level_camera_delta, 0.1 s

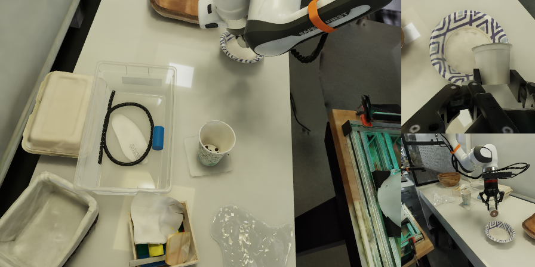R 221 625 639, 35 86 37, 73 -1 -68, 39. Camera 751, 14 88 46, 99 -15 0

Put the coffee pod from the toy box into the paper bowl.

R498507526504500498490
